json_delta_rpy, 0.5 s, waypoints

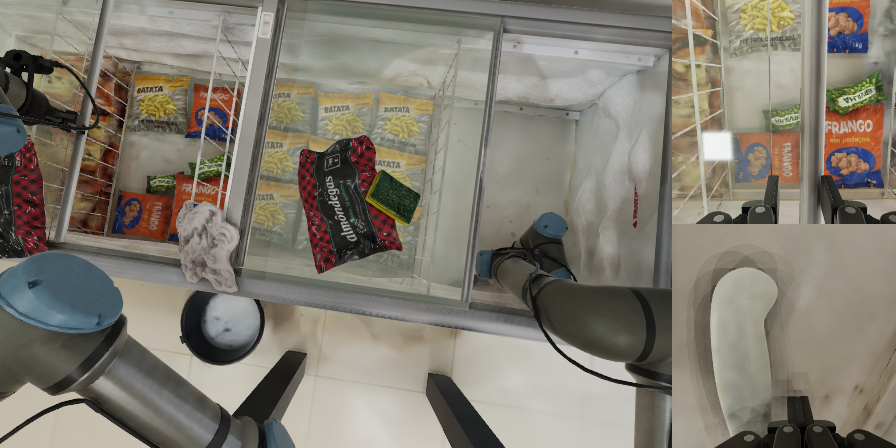R 481 -367 20, -47 4 -88, -81 -41 42, 2. L 677 778 483, -1 0 -100, 0 -100 0, 31. Camera 462 83 1343, 9 7 -99, 14 -99 -6

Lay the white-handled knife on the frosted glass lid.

{"right": {"position": {"x": 39.9, "y": 21.0, "z": 1.6}, "rotation": {"roll": 7.0, "pitch": -9.3, "yaw": -1.2}}, "left": {"position": {"x": -0.2, "y": -0.1, "z": -0.1}, "rotation": {"roll": -0.1, "pitch": 0.1, "yaw": 0.0}, "grip": 0.34}}
